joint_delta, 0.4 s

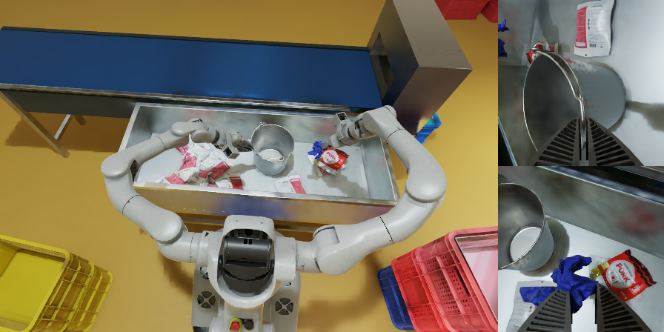R joints 100 -57 -151 -96 112 -58 6, 568 -325 283, 37 17 -92, 40 -92 -1, 32. L joints -42 63 101 -107 5 -18 -36, 576 30 213, 32 -62 -71, -34 63 -70, 8. Camera -193 -10 1285, 53 3 -85, 8 -100 1

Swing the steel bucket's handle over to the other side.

R500500500500500500500468 L477478425507436509414497
